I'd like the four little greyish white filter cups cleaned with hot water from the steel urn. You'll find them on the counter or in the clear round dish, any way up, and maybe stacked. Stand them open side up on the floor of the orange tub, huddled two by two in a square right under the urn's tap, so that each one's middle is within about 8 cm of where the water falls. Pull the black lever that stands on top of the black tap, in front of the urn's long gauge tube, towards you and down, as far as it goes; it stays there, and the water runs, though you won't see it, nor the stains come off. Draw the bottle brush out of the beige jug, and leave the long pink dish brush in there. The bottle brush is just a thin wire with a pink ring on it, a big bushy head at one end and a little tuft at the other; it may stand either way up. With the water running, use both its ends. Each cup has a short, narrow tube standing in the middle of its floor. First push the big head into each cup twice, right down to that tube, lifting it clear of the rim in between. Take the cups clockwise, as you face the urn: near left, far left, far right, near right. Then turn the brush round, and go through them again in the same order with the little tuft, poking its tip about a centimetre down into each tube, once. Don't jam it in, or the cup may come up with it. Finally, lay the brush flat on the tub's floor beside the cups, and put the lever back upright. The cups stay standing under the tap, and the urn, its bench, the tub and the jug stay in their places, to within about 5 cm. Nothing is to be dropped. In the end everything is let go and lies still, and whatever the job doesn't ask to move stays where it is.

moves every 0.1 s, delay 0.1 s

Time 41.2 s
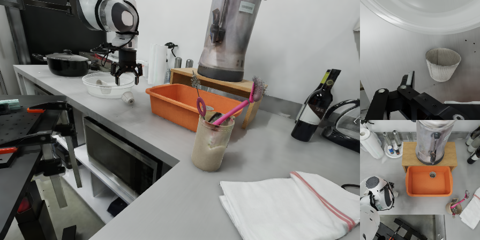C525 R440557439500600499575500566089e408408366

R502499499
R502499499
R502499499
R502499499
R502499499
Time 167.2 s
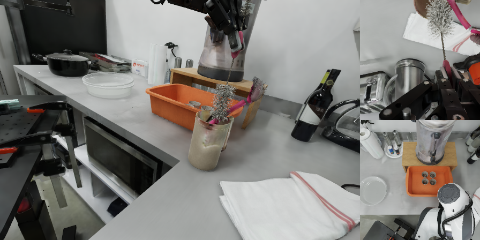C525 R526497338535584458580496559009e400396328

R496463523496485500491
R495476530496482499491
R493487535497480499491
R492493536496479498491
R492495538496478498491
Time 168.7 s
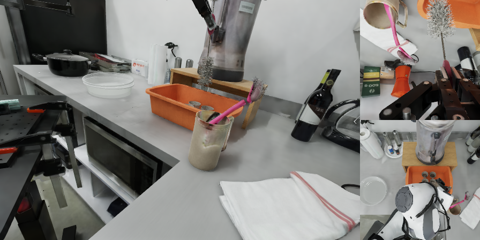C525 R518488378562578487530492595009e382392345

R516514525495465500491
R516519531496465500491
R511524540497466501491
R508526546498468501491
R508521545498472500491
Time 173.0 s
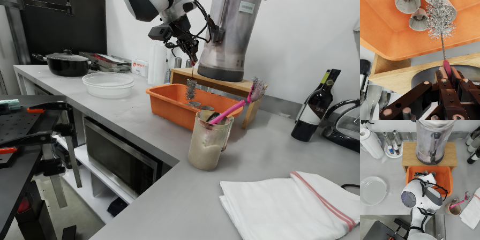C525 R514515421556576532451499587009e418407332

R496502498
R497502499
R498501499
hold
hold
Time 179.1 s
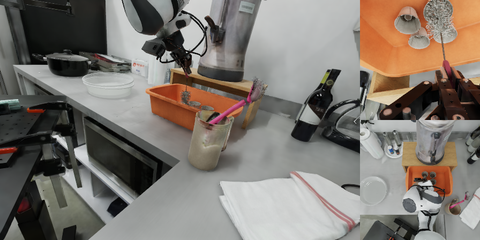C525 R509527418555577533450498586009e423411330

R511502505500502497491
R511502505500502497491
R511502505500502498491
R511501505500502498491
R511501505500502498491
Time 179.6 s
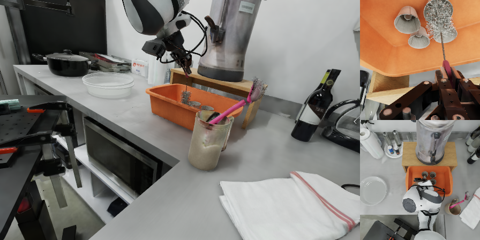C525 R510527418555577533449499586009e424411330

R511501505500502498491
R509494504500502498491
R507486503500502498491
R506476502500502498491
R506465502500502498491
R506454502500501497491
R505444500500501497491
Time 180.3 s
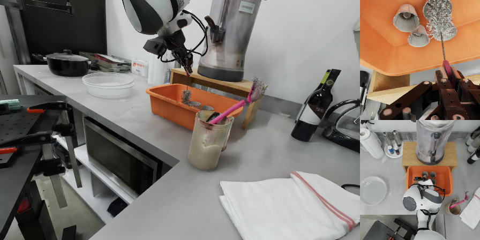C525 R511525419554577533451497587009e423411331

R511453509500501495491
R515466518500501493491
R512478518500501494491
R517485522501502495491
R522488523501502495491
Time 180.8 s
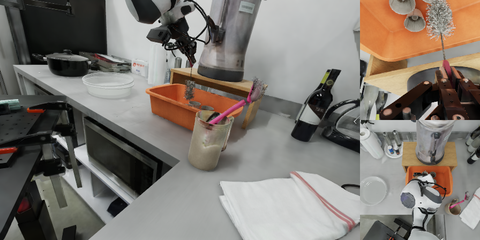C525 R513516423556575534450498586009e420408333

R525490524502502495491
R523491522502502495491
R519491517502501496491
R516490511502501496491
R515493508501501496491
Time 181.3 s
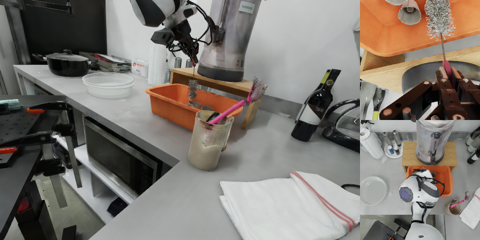C525 R516516429557574534450498587009e423410335

R514495507501502496491
R514496508501502496491
R513494508501502497491
R513494508501502497491
R513495508501501496491
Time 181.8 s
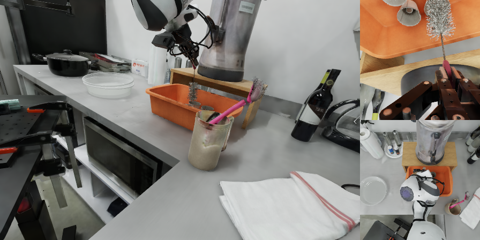C525 R517519430558574534450498587009e425412335

R513496508501501496491
R513496508501502496491
R513493507501502497491
R513491507501502497491
R513488506501501496491
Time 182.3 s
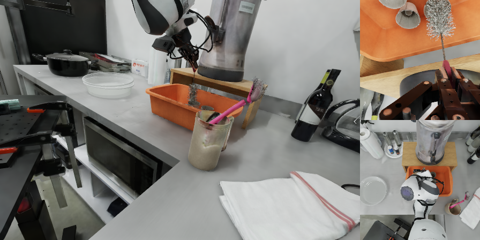C525 R517522430557574534450498587009e427414335

R512487506501501496491
R511488505501501496491
R511488505501501497491
R510489505501502497491
R507492503
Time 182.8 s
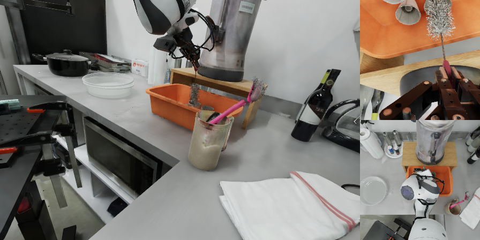C525 R519520431559573535450499587009e428415335

R503496502
hold
hold
R499500498
R499500498
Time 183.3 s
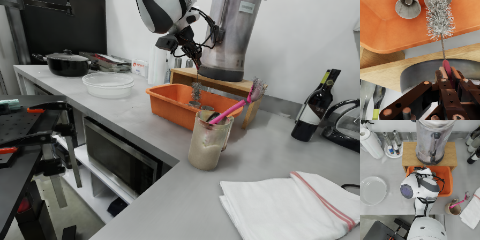C525 R521519432560572534452499587009e428415336

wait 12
R498507499
R498513499
R498517499
R499519499
R501519500
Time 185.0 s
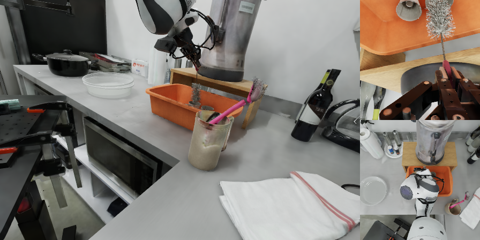C525 R520521432561571534451500587009e428415336

R501518501
R502517502
R502515502
R503514503
R503512503
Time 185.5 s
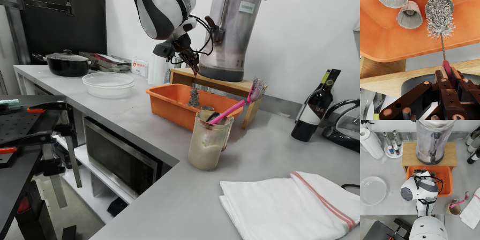C525 R519525431561572534451500587009e429417336

R504509504
R504507504
R504506505
R504506505
R504506505
R505506505
R504506505
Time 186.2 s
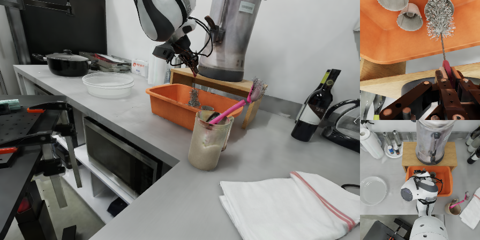C525 R519527431561572534452500587009e430417336

R504506504
R502505502
R501504500
R499504499
R499503498
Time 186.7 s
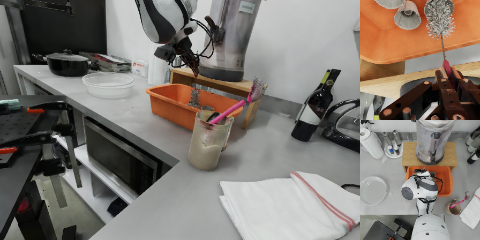C525 R520527432561572534452499588009e431419335

R498503498
R498503498
R498488497
R498473496
R497459495
R496445494
R495449494
R492460493
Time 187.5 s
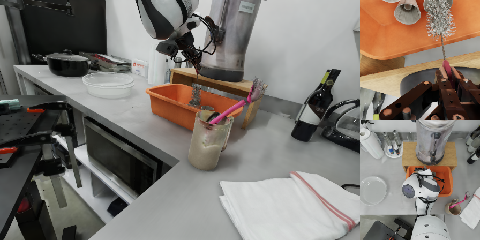C525 R522521432560572535452498588009e430417335

R490484494
R490504496
R493514498
R497517500
R500516501
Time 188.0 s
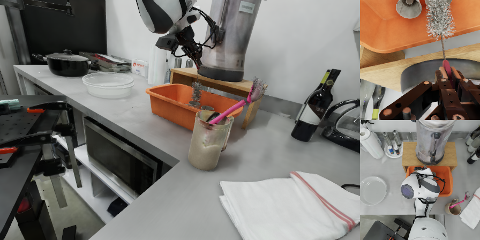C525 R521520432560572534451499587009e428415335

R502508503
R503502503
R503499504
R503498503
R502498503
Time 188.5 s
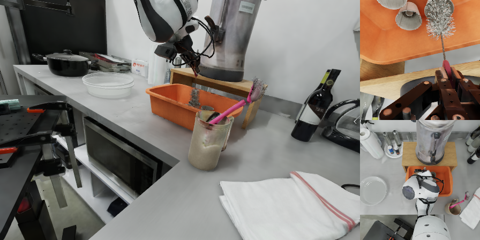C525 R520527431559573534451499587009e431419335

R501500503
R501502503
R501503503
R500502503
R500502502
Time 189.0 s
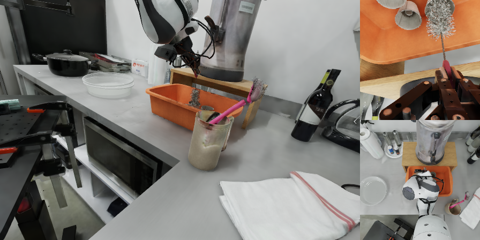C525 R521527431560572535451499587009e432419335

R500502502
R500502502
R500502502
R500502502
R500502502
R499502502
R498495501
R496487500
R496476499
R495466497
R494454496
R492445494
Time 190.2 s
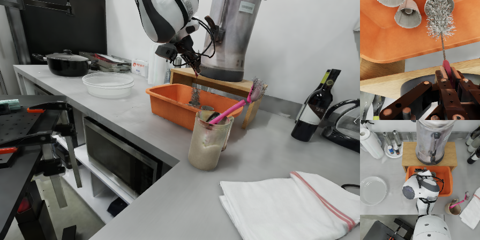C525 R521525432560572535452498588009e431419335

R497454482500499499491
R502467468501499500491
R507481458502500502491
R511489454503500503491
R516492459504499504491
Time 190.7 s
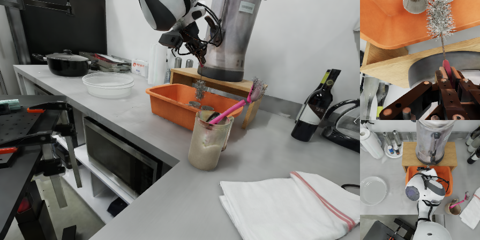C525 R525515426560572536451496587009e427414333

R519491467505499504491
R525491480507498504491
R530492489508498504491
R523492498507498502491
R515490503506499501491
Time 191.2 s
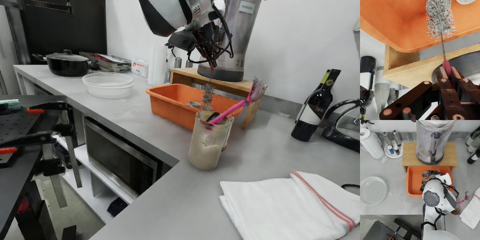C525 R534516413555573539452490587009e429417326

R510498508505499499491
R508504510504499499491
R508509511503499498491
R508510511503500498491e509508523
R509507511503500498491
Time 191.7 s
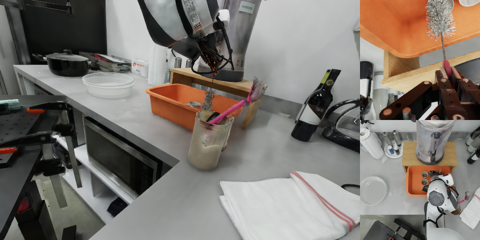C525 R536522414553574542451487586009e434422325

R508499510502500498491
R507494509502500497491
R505494506502500497491
R504496503
R504499502
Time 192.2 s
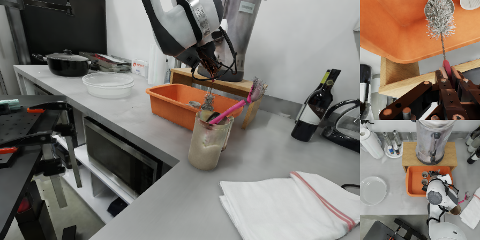C525 R537527416554573542451487586009e436425329

R503501502
R502504502
R501504503
R500504503
R500504502
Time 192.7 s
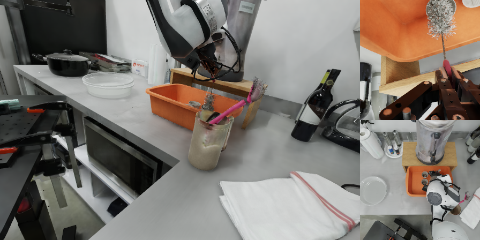C525 R538527416555571543451487586009e437426329

R499504502
R499504501
R498504501
R498504501
R498504501
R498504501
R498489500
R498475499
R498460498
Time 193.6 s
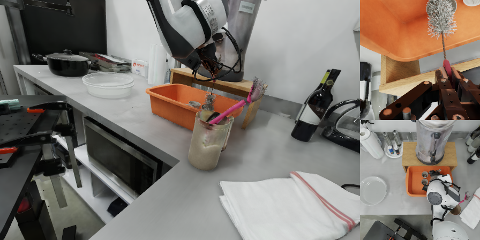C525 R539527416555571543451486586009e437426329

R495447496
R491451494
R489463490
R490487490
R493505495
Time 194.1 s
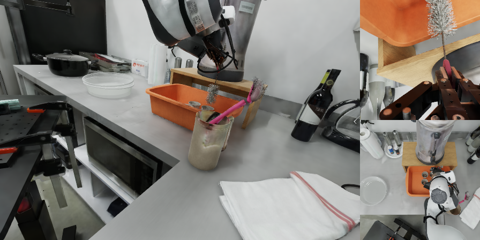C525 R540517417555571545450484585009e435423325

R496513499
R499513503
R503506507
R506496508
R507492507502500497491
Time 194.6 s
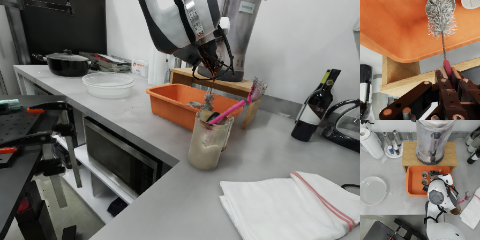C525 R538526415553574542451486586009e435424329

R506493505502500498491
R505495503502500498491
R504498502e500501515
R503500502e501502514
R503503502
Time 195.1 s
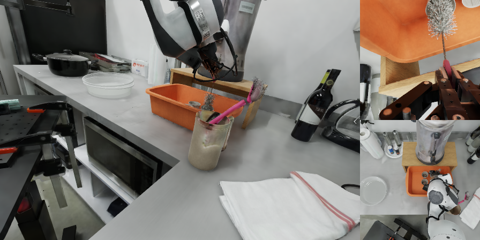C525 R538527416554572543451486586009e436425332

R502503502
R503503501
R502502501
R502501501
hold
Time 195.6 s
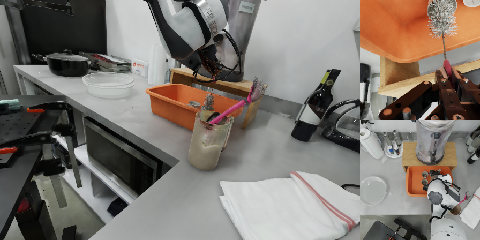C525 R539528416555572543451486586009e437426333

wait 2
R499492501
R497485500
R496474499
R494464498
R492453495
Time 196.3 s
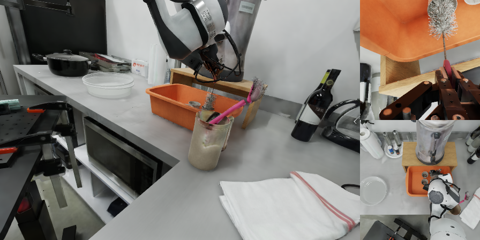C525 R540527417555572543451485586009e437426332

R489445491
R481454478496501500491
R473468469492501501491
R466482463489501502491
R462488462488501503491
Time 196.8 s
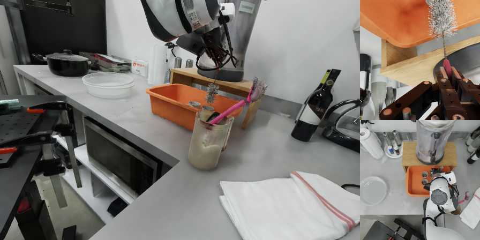C525 R538516414554572543450486586009e432421324

R469489471490501502491
R477489479493501501491
R486498487495502500491
R491508492497502500491
R495515494497502500491
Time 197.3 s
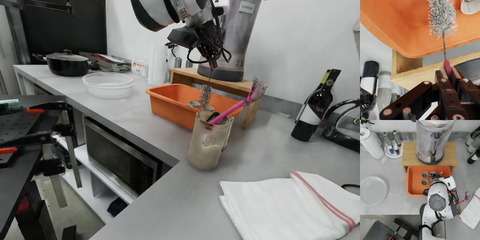C525 R531517407552577538450491586009e427415321

R497514497
R500508501
R503502502501501497491
R505497503502501497491e499497521
R506495503503501497491
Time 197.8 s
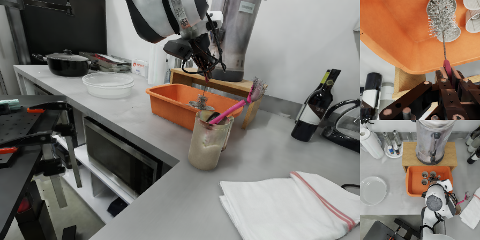C525 R529526405551579535451493587009e429416325

R505496502502500497491
R503498501
R501501500
R500502499
R500502499
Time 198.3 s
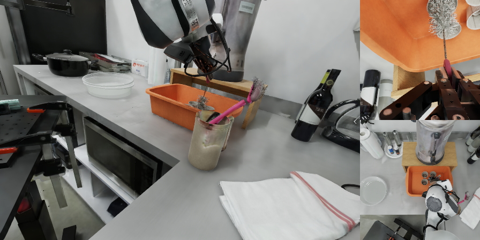C525 R530527406552577537450493586009e430417329

R499502499
R499502499
R498502499
R498502499
R498502499
R498502499
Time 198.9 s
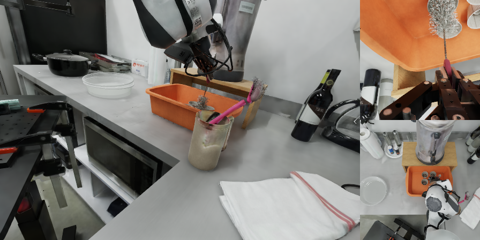C525 R530527406553577536450493586009e430417330

R498502499
R500487500
R503473500
R504459501
R502448499
R499457495
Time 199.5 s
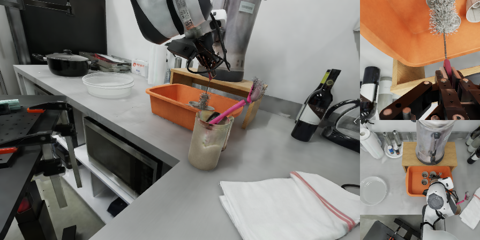C525 R533522408552577537450492586009e429417327

R496470493
R493494492
R493509494
R494515496
R497514499
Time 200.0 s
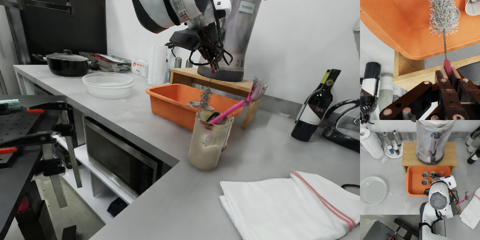C525 R533518406552577537450492586009e428416322

R499509502
R503503503
R506498504502501498491
R507495504502501497491
R506496502502501498491e499497517
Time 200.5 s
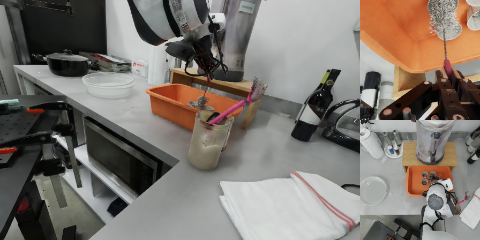C525 R531527406551579535450493586009e430417327

R505498501
R503501501
R501502500
R499502499
R497502498
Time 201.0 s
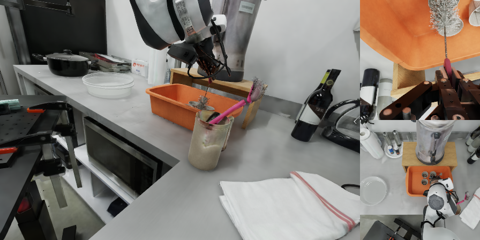C525 R533527407552577537450492586009e431418331

R496502497
R495502497
R495502497
R495502497
R495502497
R495501497
R494486497
R494470497e482482484
R491455493
